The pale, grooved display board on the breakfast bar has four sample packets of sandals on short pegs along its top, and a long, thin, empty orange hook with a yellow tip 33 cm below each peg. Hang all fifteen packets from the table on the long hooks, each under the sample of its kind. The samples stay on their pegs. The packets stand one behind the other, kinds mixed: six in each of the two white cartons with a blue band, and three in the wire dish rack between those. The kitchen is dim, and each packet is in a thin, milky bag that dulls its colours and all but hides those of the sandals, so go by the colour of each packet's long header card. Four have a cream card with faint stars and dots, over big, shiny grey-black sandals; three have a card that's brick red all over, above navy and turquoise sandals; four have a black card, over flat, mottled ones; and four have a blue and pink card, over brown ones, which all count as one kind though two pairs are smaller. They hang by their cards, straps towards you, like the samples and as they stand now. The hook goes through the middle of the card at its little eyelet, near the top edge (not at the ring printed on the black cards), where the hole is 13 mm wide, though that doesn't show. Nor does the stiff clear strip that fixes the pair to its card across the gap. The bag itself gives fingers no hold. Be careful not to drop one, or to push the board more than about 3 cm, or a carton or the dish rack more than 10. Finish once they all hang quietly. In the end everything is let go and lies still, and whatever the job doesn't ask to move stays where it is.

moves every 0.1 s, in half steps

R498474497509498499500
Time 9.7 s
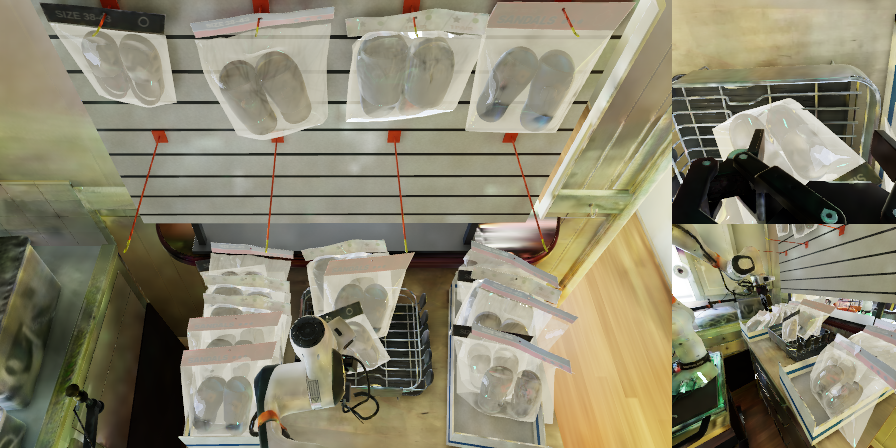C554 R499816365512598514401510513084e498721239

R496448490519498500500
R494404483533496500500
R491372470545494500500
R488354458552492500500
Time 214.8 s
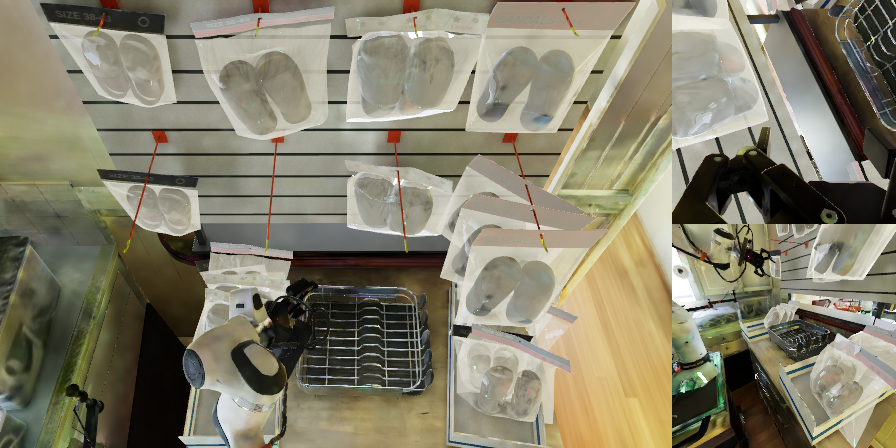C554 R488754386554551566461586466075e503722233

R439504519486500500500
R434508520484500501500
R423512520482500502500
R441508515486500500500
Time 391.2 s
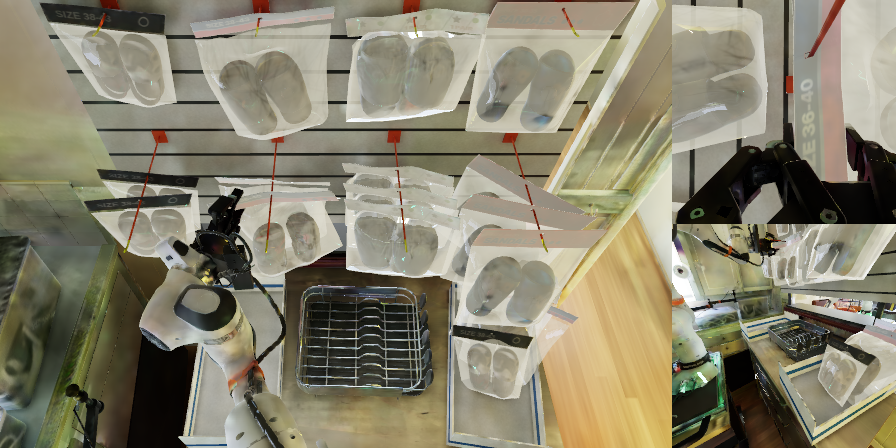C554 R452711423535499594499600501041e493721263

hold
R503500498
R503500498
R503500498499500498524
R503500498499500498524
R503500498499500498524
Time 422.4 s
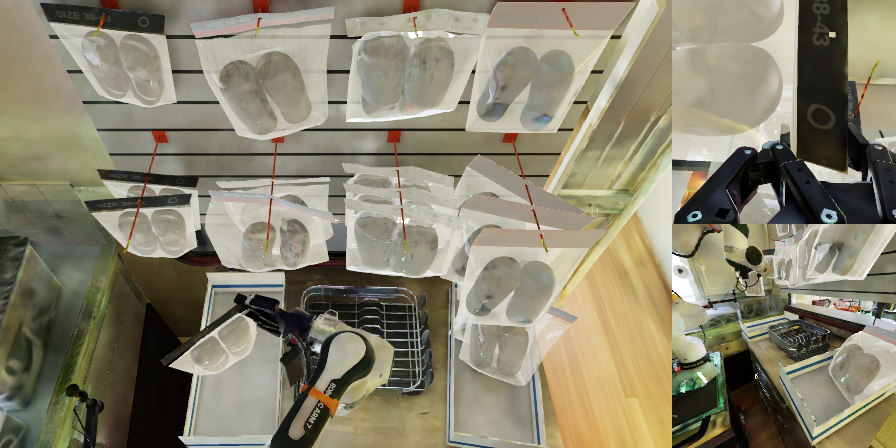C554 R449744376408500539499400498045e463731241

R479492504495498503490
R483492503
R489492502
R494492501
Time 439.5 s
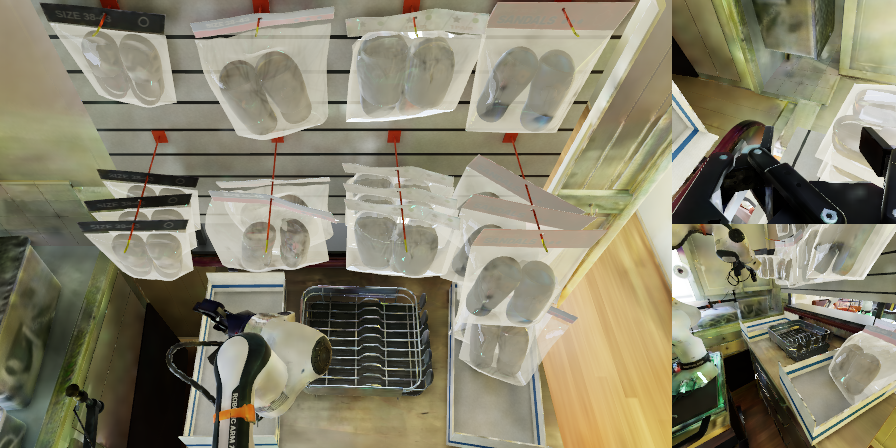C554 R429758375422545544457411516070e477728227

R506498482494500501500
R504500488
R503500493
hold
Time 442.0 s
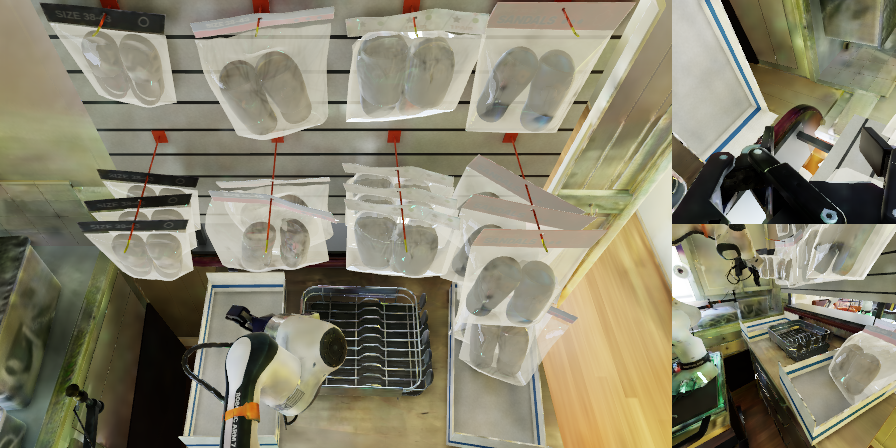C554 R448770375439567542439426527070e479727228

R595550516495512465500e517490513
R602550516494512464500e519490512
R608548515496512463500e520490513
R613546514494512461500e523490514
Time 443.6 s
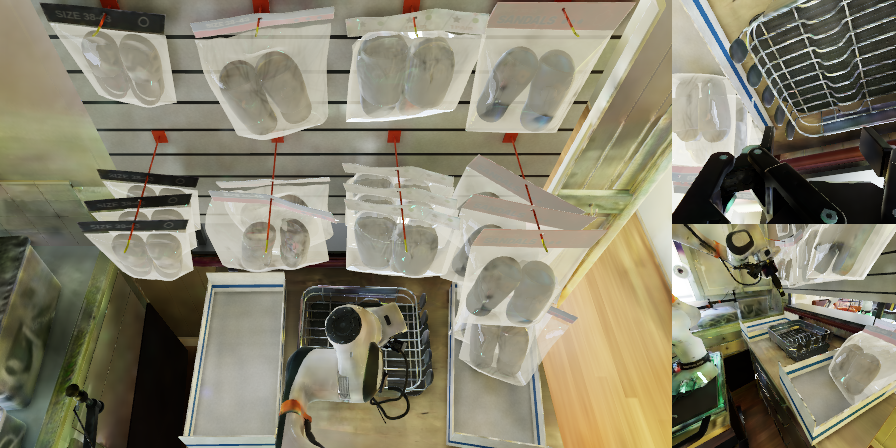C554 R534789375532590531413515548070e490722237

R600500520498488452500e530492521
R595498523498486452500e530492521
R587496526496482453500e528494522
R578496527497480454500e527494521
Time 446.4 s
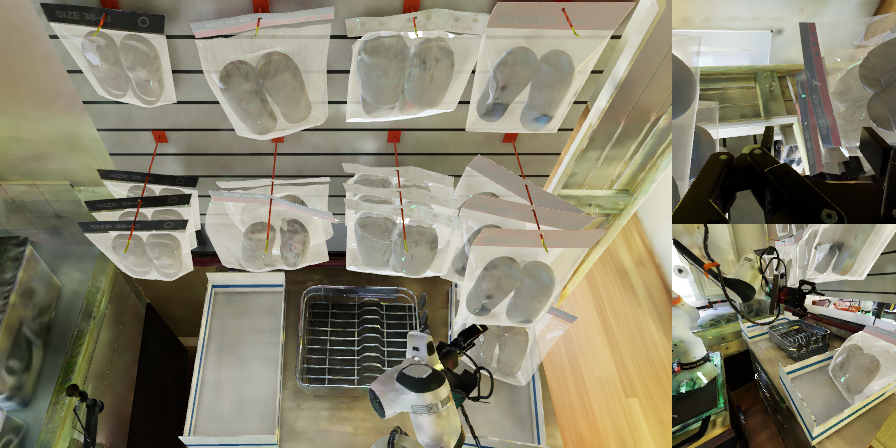C554 R594792379580524556480597488070e506720252

R465532515493486504500e505500504
R465528515494488506500e504500502
R465526515494488506500
R464526513495490508500
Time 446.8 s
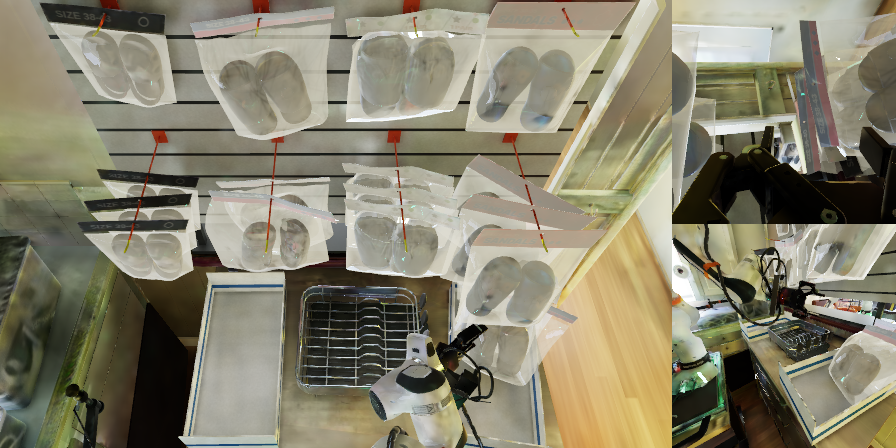C554 R594793380579524557481597486070e507720252

R464524513495490508500
R471520511496492505500
R483514506498494504500
R492508503
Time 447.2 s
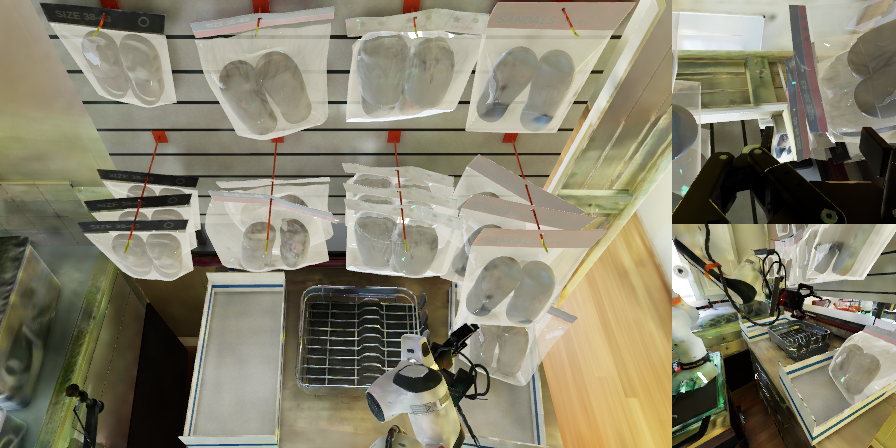C554 R590796381576527560479596483070e507720253

hold
hold
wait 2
R504502507500502500500e503500508
R518512522498506501500e513502532
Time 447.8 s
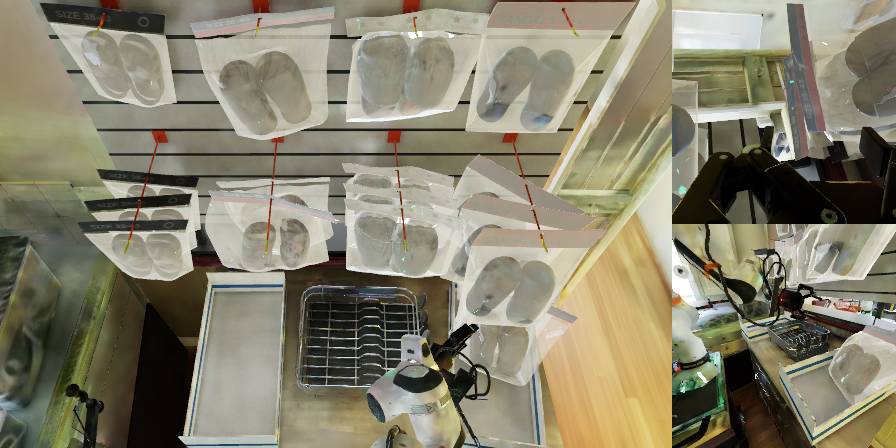C554 R589796381575528560478596483070e507720254

R536530546496512500500e527506570
R557550573494520499500e537514616
R576572599489526493500e540528662
R583590618484530486500e533546696
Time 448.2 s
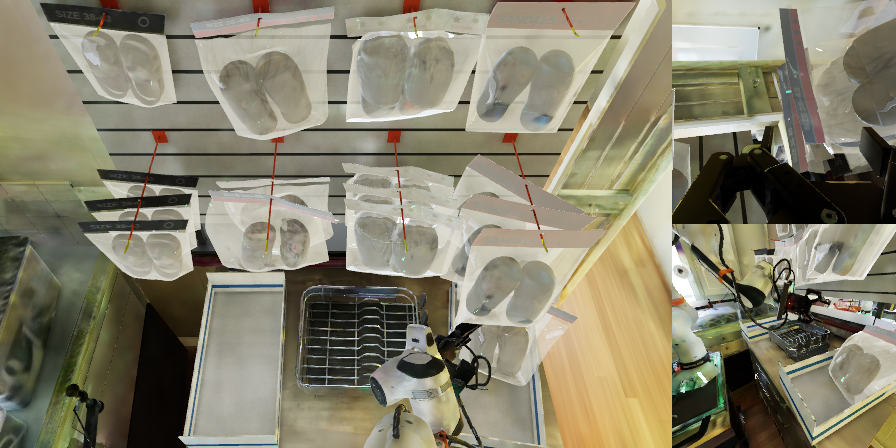C554 R596802389580528553477596484070e510722266

R581600629480530479500e517566716
R571596632478530472500e493588723
R558578634477528463500e467604714
R540556628481522458500e450614692
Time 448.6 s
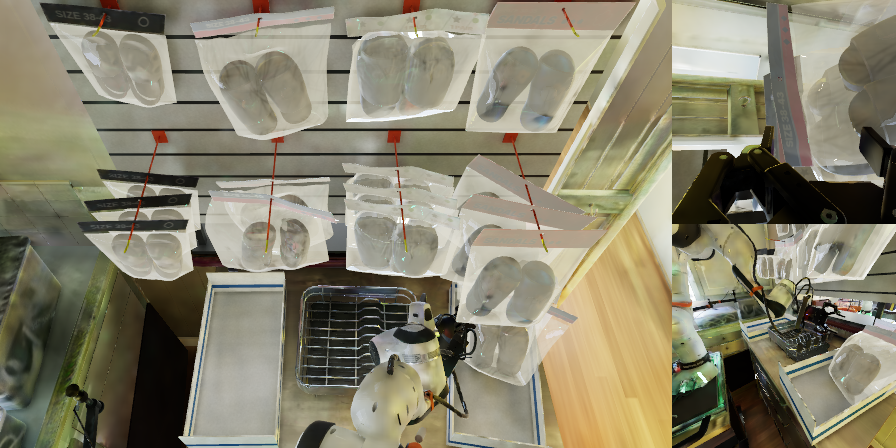C554 R604816405589523540484596479070e511731293

R523538616483518458500e443612661
R512522594487514464500e445600624
R509510567489512471500e459576585
R510500539493510481500e475550551
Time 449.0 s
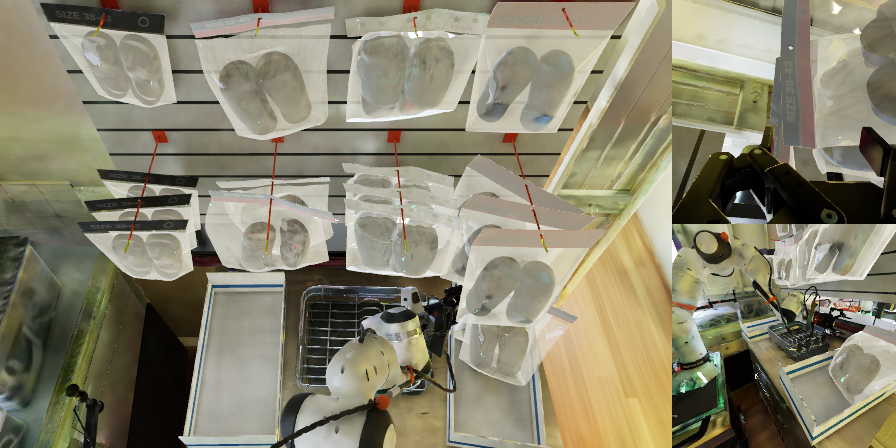C554 R604821419593510535499597475070e503743310

R514496515493508488500
R514496500494508494500
R515496493493508497500
R509498492494508499500
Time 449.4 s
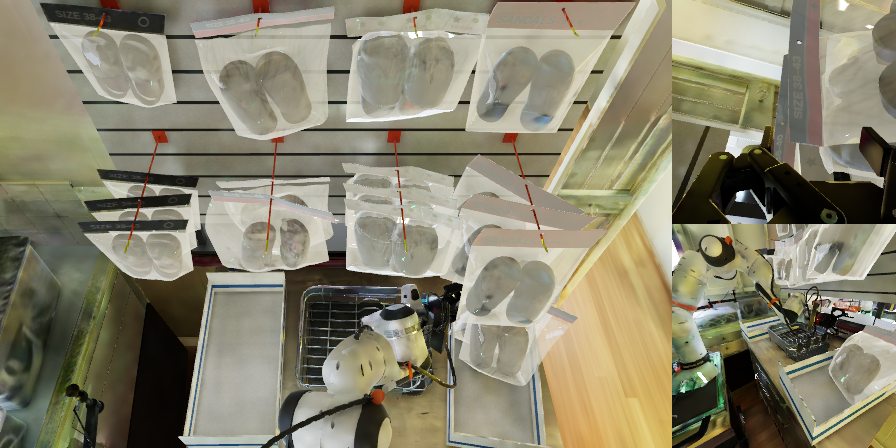C554 R605820421593507535502597475070e502746313

R507502493494508499500
R504502495496506498500
R502504496
R502504499
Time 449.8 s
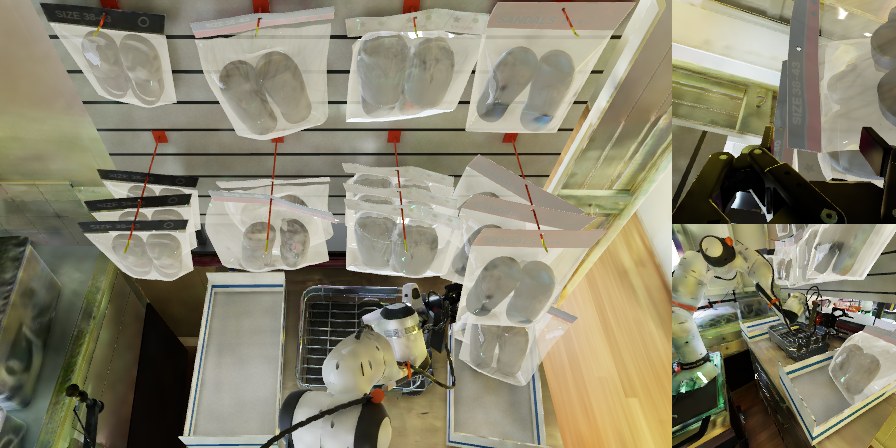C554 R606820420594507532502596473070e502746313

hold
hold
hold
hold
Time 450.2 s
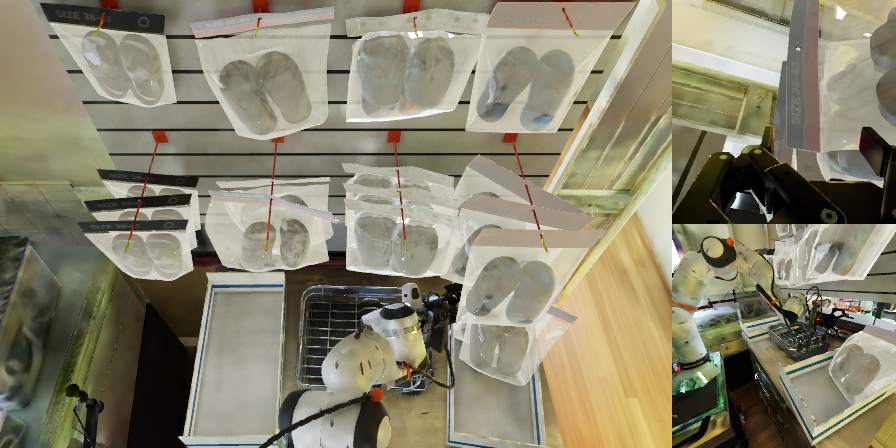C554 R606820420595507532502596473070e502747313

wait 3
R518498503498498504500
R536496508496498505500
R563496517494496509500
R580500526493492511500
R567504524495492510500
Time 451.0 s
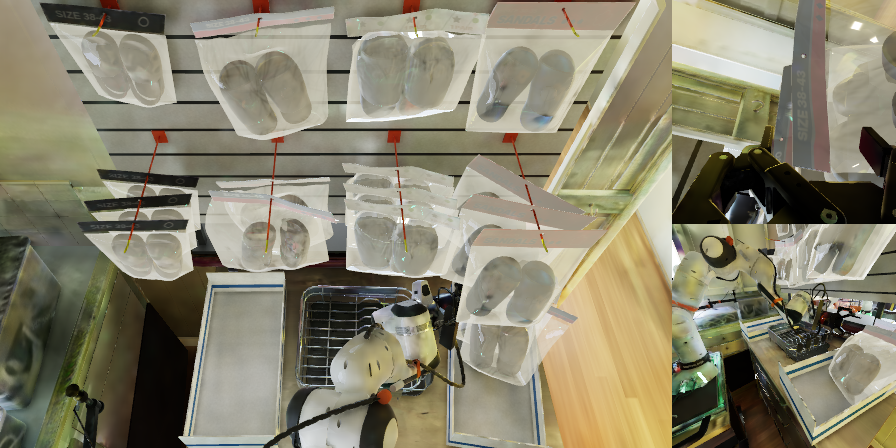C554 R614818421594510532500596471070e506748314

R562510527495492508500
R551514532496492505500
R540516534497494502500
R537516533497494502500
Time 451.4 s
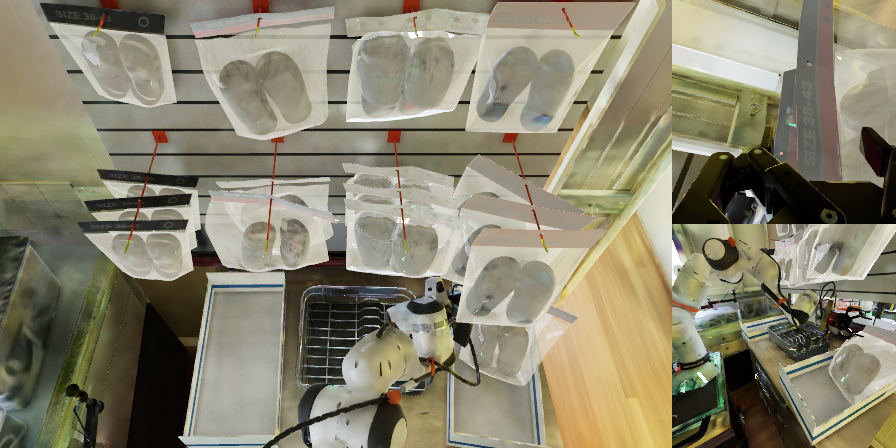C554 R622818423594511532499595470070e511751316

R532516529498494504500
R530516526498494504500
R525514522498496504500
R519514519
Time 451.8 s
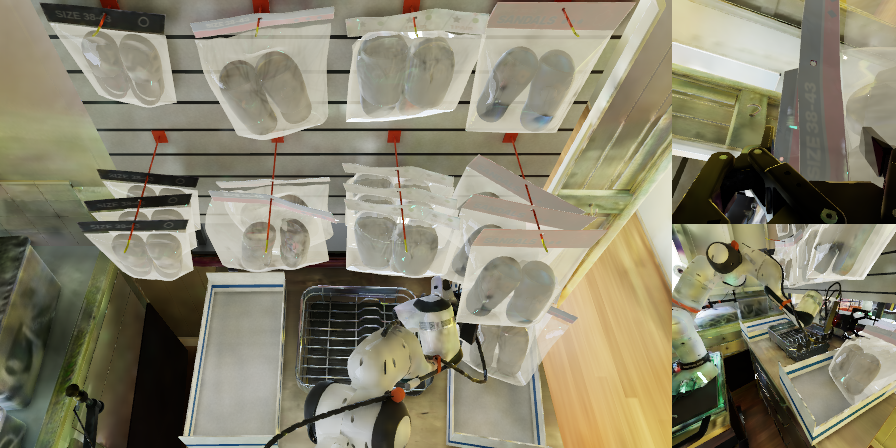C554 R626819425594511533499595470070e513754318

R516514518498496504500
R515514517498496504500
R517512515499496506500
R517512515499496506500
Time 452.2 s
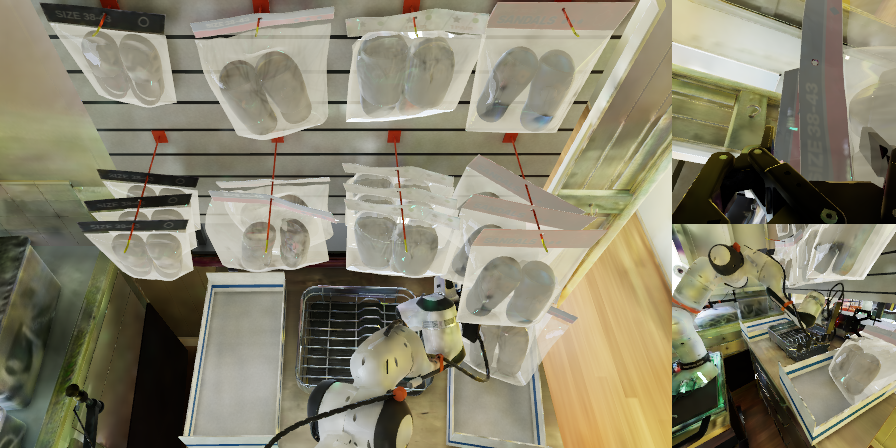C554 R629820426594511533499595470070e515756319

R513512513499496506500
R507512512498496504500
R504512510498496504500
R501512509498496504500
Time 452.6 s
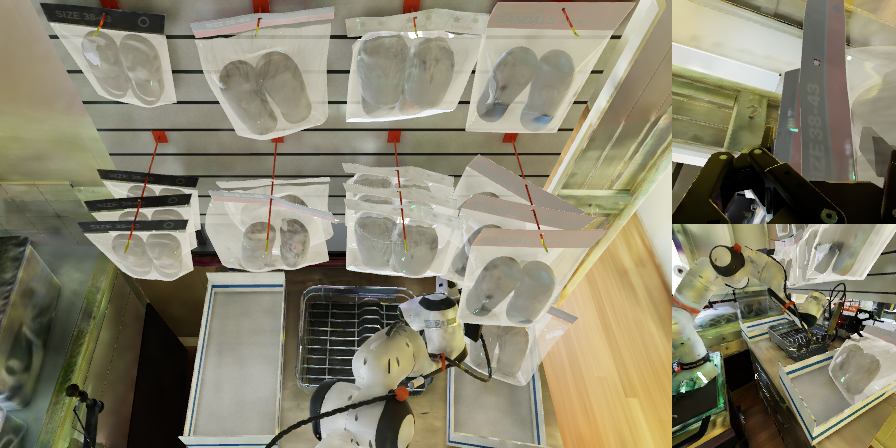C554 R630820427594511533499595470070e515757320

R500510507498496504500
R500510507498496504500
R501508506
R502506503
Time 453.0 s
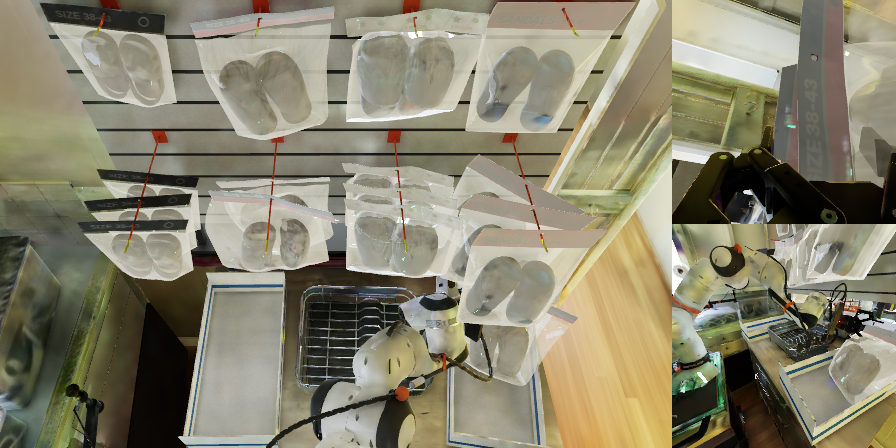C554 R630821428593513534498595469070e516757320

hold
hold
hold
hold
hold
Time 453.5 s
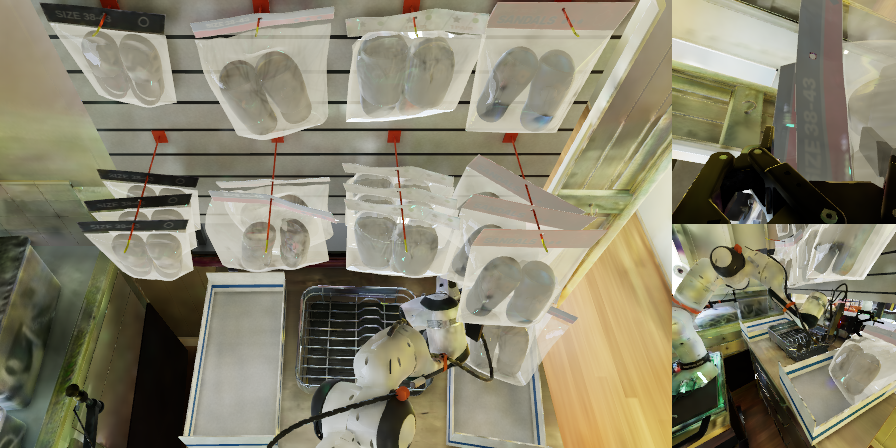C554 R630821428593513534498595469070e516757320

R499498498500500500460
R499498498500500500460
R499498498500500500460
R499498498500500500460
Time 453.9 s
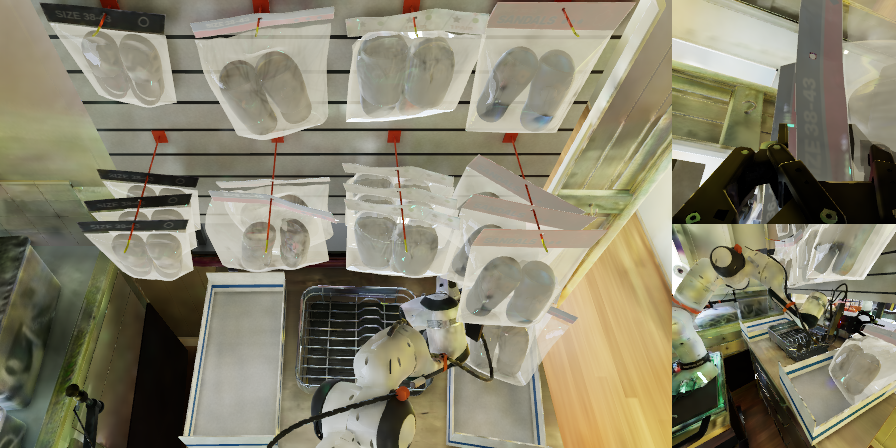C554 R630821428593513534498595469045e516757320

R499498498500500500460
R500498500500500500460
R500498500500500500460
R500498500500500500460
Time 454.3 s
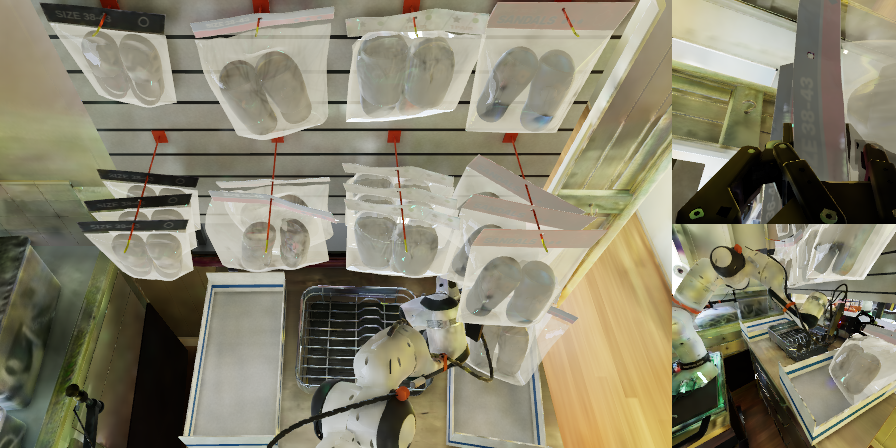C554 R630821428593513534498595469041e516757320

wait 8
R499480498
R500464496
R499440487503498501490
R498422478504498500490
R497422450509498499490
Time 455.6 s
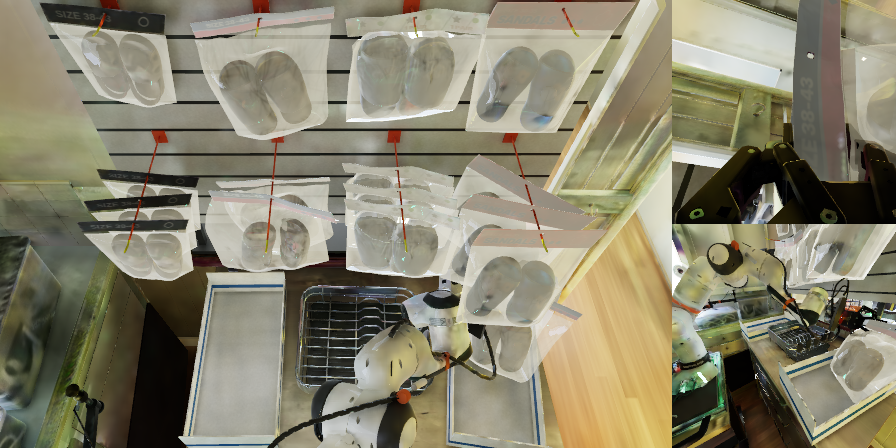C554 R631814428593512535498596471041e516754318

R492430423513496499490
R486454421514496500490
R482466410518496503490
R480470404523496502490
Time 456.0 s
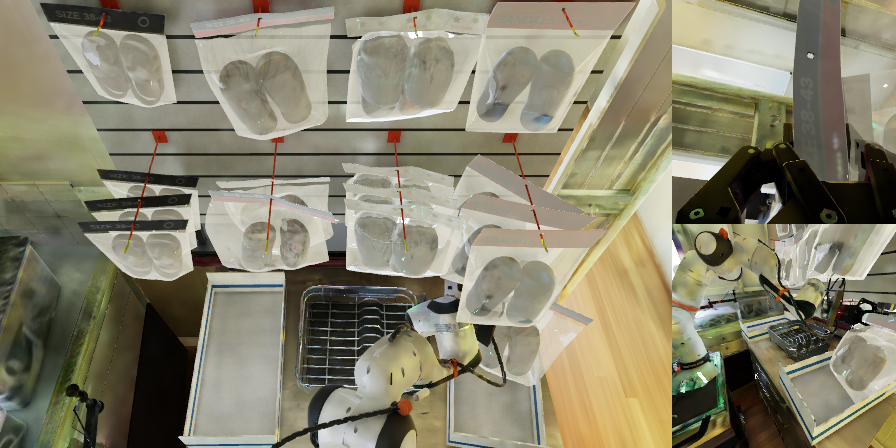C554 R632806419592510537499597477041e514746312

R478472405523494500490
R479466398525496499490
R478460396527496497490
R476458402525496499490
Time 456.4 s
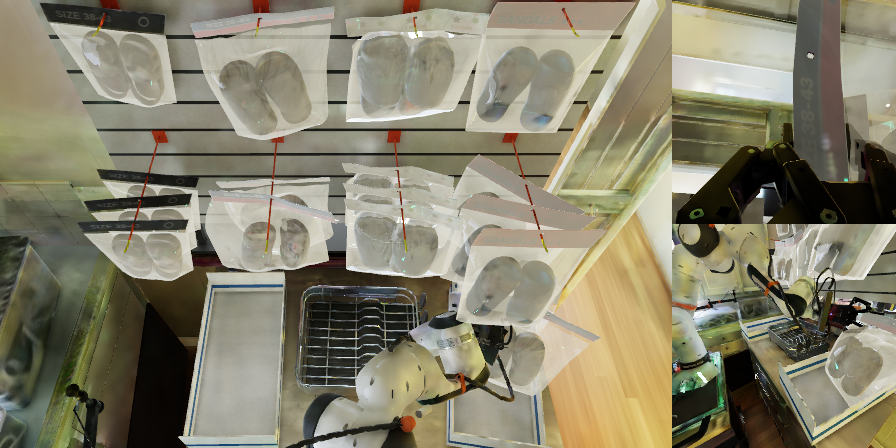C554 R632803406592506539499599486041e513738304

R473454401525494499490
R473450401523492500490
R473448401521492499490
R473444401518490498490
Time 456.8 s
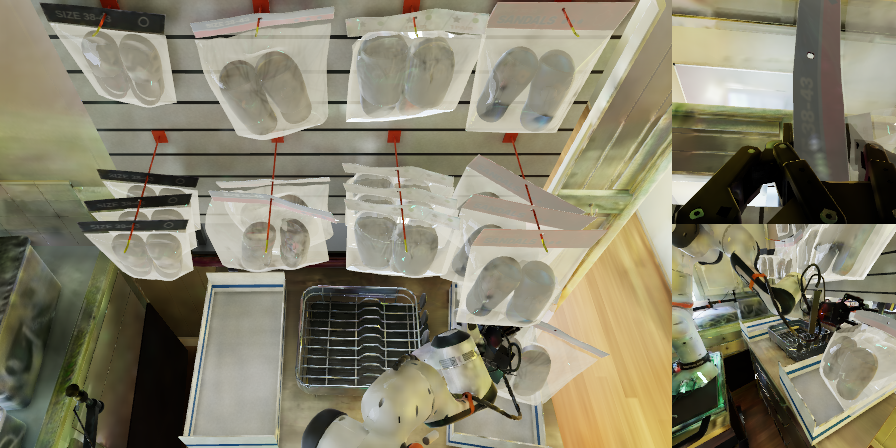C554 R632798393591504541499600493041e513731292

R472440402516490499490
R472438402513488499490
R471450426513490499490
R470434422511490498490
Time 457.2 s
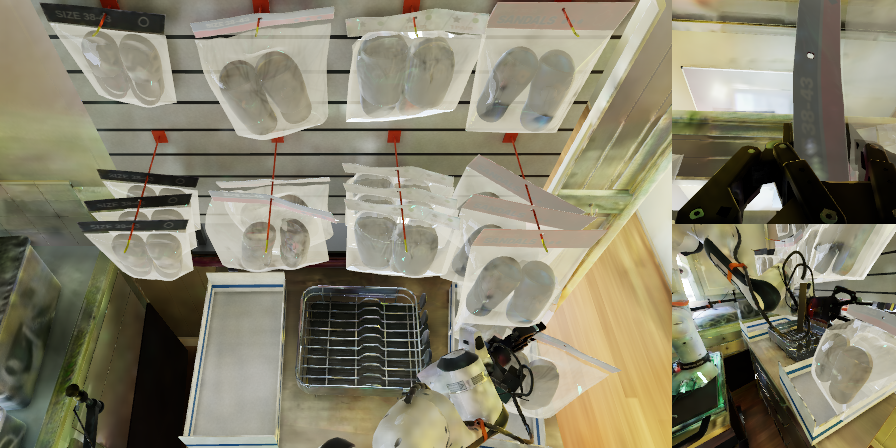C554 R632791381590503544498600496041e515724276

R470418415510488496490
R473388415507490496490
R476368416507490496490
R474350436505492497490
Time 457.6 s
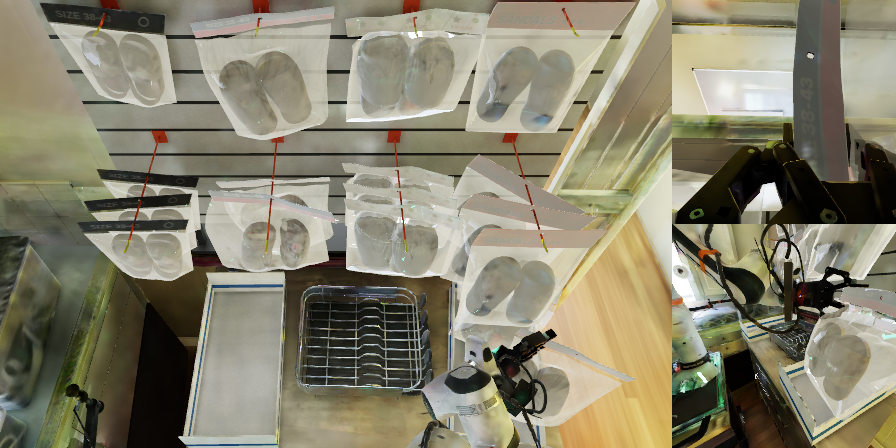C554 R631777370589502546499600499041e517721257

R473340453503492498490
R462346469503492498490
R453354482502494499490
R461400491501494497490
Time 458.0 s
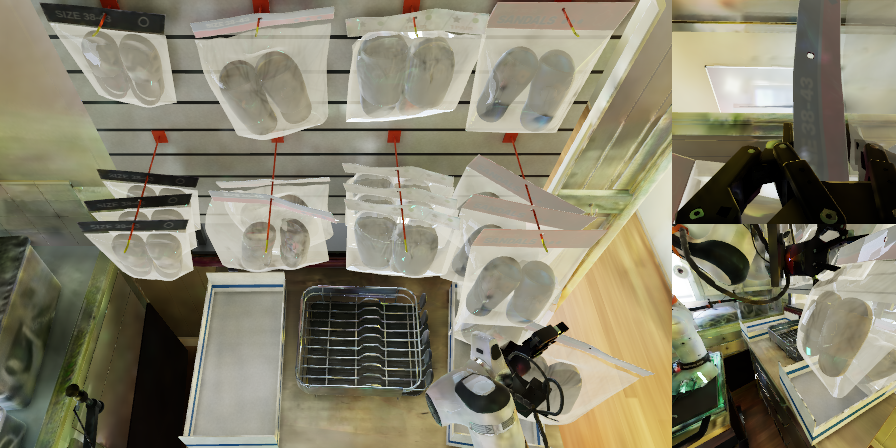C554 R627756366588501548499600500041e517722241

R473442495
R486478500
R493494500
R494498501
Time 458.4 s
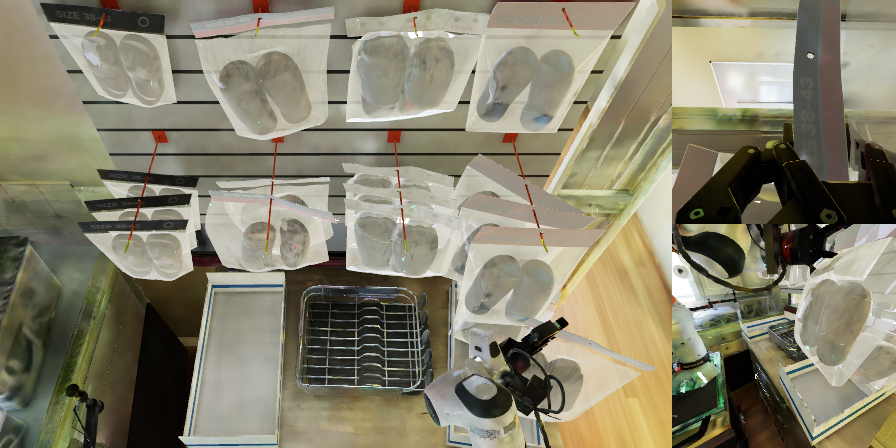C554 R625751365587500550500600500041e517722237

R496498500
hold
hold
R470476497
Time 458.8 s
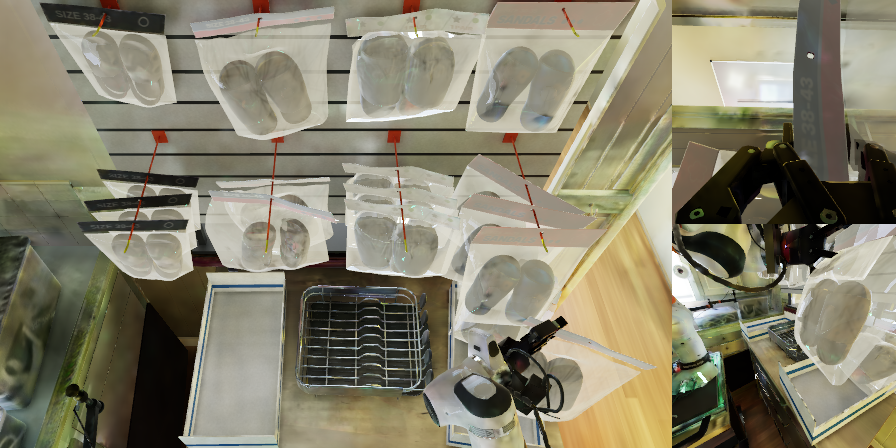C554 R625751366587500550500600499041e516723236

R444452497500498500490
R419448499502496499490
R408454496502494499490
R407468490
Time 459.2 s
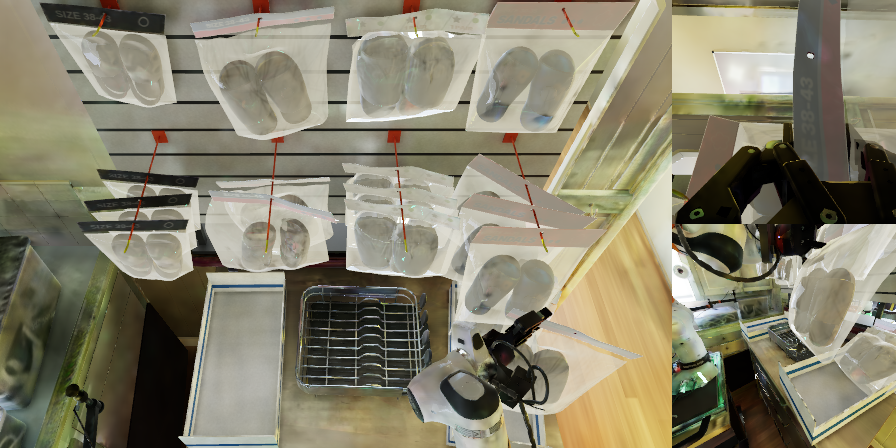C554 R613744368585501553499600499041e513723231

R407480487502496499490
R407486487
R408490489502498499490
R432494489
